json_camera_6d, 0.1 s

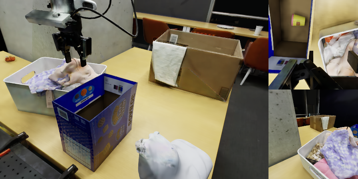R -209 -97 630, -2 84 54, -91 -25 34, 64. Camera 558, 5 -85 -53
{"arm": {"position": [-0.209, -0.097, 0.630], "rotation": [-0.423, 0.480, -0.768, -0.906, -0.247, 0.345], "gripper": 0.064}}

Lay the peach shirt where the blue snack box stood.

{"arm": {"position": [-0.230, -0.125, 0.660], "rotation": [-0.305, 0.492, -0.816, -0.951, -0.210, 0.229], "gripper": 0.076}}
